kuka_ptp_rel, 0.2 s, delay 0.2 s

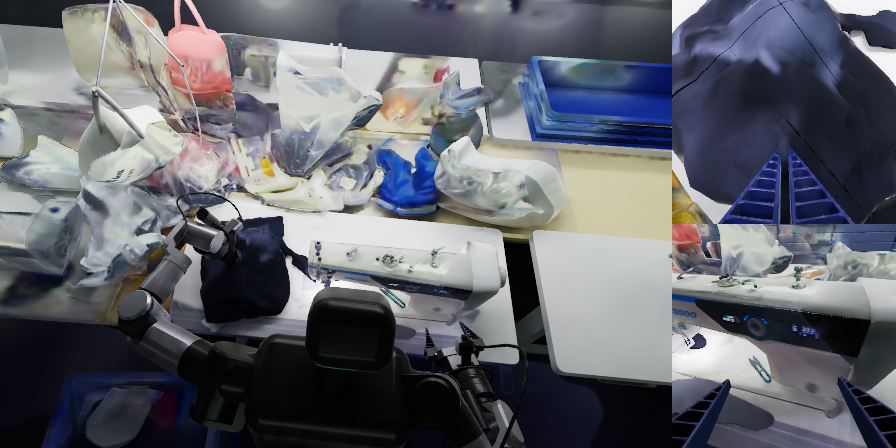R joints 65 -45 -13 -137 5 -16 -46, 243 -314 217, 93 27 -27, 28 -96 -1, 103. L joints -39 71 -32 -85 78 70 98, 443 373 128, 26 -13 -96, -44 -90 1, 10. Camera -154 -4 1401, 52 3 -86, 9 -100 2

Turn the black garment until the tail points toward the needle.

L: PTP_REL {A1 0.24, A2 -0.18, A3 -0.02, A4 0.97, A5 0.69, A6 -0.40, A7 2.84}
L: GRIP(0.0)
